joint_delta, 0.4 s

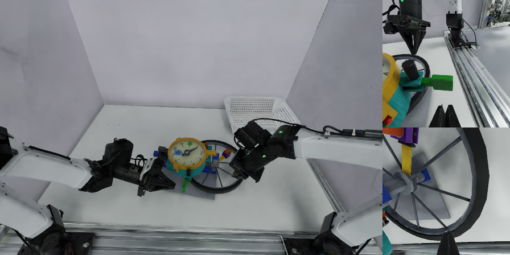R joints 48 83 57 -42 -4 81, 207 -150 116, 20 32 -93, -49 -79 -37, 0. L joints -47 82 24 36 49 21, 137 68 149, -14 -96 -26, -98 17 -7, 0. Camera -174 11 666, 75 0 -66, 2 -100 2

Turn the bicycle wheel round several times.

R474577455616490476500
